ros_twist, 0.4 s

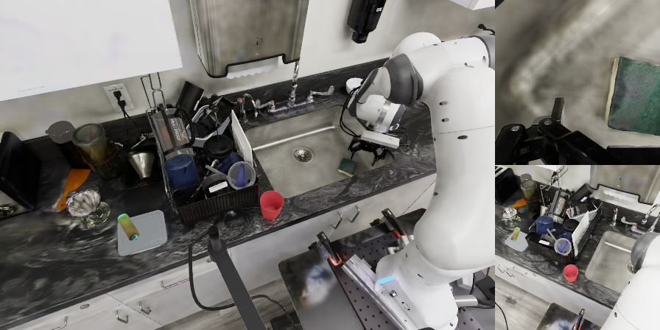R 464 -235 -80, -22 21 -95, 67 75 1, 87. Camera -45 490 810, 59 -22 -78, -35 -94 0

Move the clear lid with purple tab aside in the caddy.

twist: {linear: {x: 0.079, y: 0.109, z: -0.069}, angular: {x: 0.09, y: 0.00, z: -0.20}}
gripper: {position: 0.088}
